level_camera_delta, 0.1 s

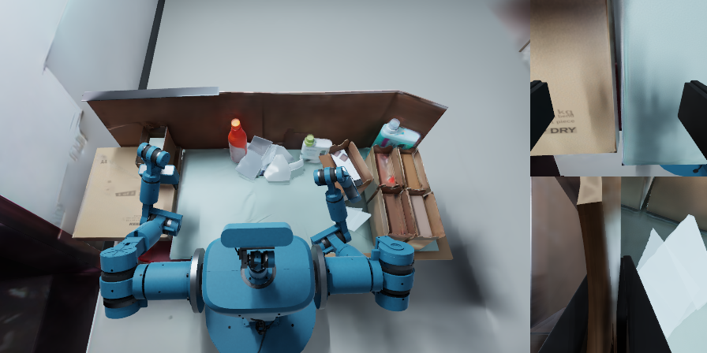R 396 1225 602, 40 89 21, 34 7 -94, 3. L -431 1219 617, 0 100 2, 100 0 -3, 72. Camera 1396, 1 88 48, 100 -1 0

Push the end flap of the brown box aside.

R499464491503482501497 L538470508504513496500
